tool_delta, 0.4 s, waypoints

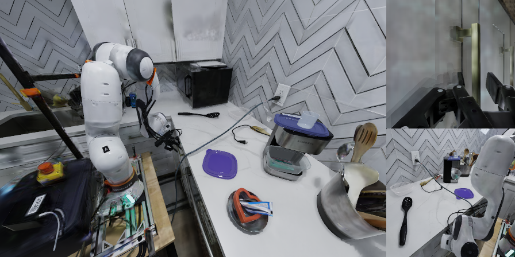R -123 667 673, 63 76 -15, -77 59 -25, 34. Camera 515, -1 57 82, 100 2 0

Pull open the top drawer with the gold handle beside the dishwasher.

R499501500500500500497
